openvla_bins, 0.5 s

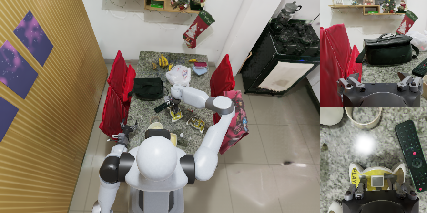R 114 45 1422, -2 50 87, -26 -84 48, 48. L -224 92 1316, 15 -69 70, 99 16 -5, 90. Camera 1306, 2 -50 -86

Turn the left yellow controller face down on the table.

127 127 126 128 127 128 12 128 128 128 128 128 128 255
